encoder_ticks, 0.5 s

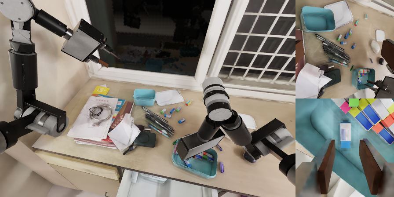R joints 155 -91 -132 -106 64 139 60, 381 -170 75, 7 2 -100, 37 -93 1, 23. L joints -150 -99 109 -99 -48 112 -52, 667 152 340, 26 -66 -70, -22 -75 63, 74. Torso joints 474. Base. Camera 134 2 629, 72 0 -69, 0 -100 0
3808,1015,549,837,2779,3630,2734,23,337,918,3293,925,1500,3317,1456,74,474,0,0,2048

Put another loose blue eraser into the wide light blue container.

3812,1015,568,865,2773,3618,2759,22,337,918,3293,925,1500,3317,1456,74,474,0,0,2048
